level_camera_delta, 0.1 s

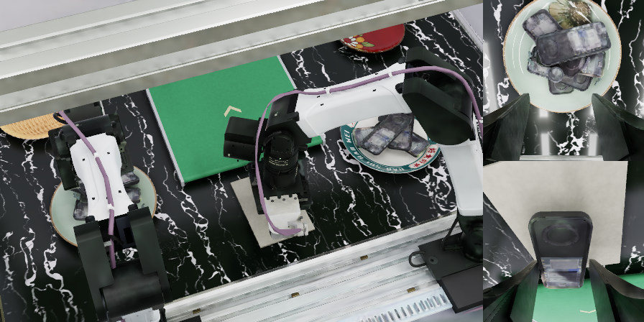R 61 1155 814, -1 100 2, -99 -1 -14, 46. L -253 1053 773, -19 83 53, 94 0 34, 64. Camera 1198, 0 80 61, 100 0 0

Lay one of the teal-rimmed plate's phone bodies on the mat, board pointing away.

R500518492497497497455 L500500500500500500501
